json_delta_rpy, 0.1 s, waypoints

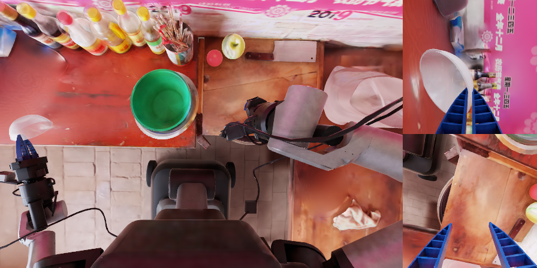R 315 -194 190, 3 1 -100, 94 34 4, 62. L 241 569 108, 97 26 -3, 3 1 100, 7. Camera 306 -4 827, -6 -5 -100, 1 -100 5

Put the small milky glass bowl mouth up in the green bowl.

{"right": {"position": {"x": -0.4, "y": -0.3, "z": 0.2}, "rotation": {"roll": 0.0, "pitch": 0.0, "yaw": -0.1}, "grip": 0.62}, "left": {"position": {"x": 6.2, "y": 2.7, "z": 2.7}, "rotation": {"roll": -0.5, "pitch": 2.5, "yaw": 0.0}, "grip": 0.00}}
